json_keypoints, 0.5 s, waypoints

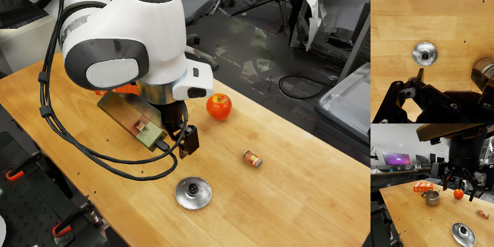R 410 -189 188, 4 1 -100, -1 100 1, 82. Camera 145 -503 701, 48 48 -74, 71 -71 0
{"arm": {"points": [404.5, -190.3, 308.4, 410.0, -240.5, 188.1, 409.0, -138.0, 188.9]}}

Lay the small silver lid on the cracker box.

{"arm": {"points": [434.3, -232.5, 236.1, 437.7, -283.1, 115.9, 434.1, -180.7, 116.3]}}
